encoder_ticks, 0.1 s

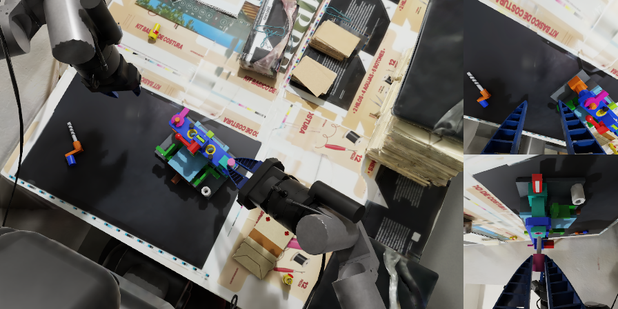R joints -37 -80 41 -114 -119 38 33, 369 -102 162, 20 76 -62, -97 26 0, 17. L joints -88 67 -72 -92 102 85 16, 407 202 167, -2 -8 -100, 50 -86 6, 46. Camera 229 -168 971, 19 10 -98, 44 -90 0
1629,1143,2511,749,689,2484,2419,17,1048,2815,1230,1005,3207,3020,2227,46

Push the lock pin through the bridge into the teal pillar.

1629,1148,2515,748,695,2477,2424,2,1048,2815,1230,1005,3207,3020,2227,46
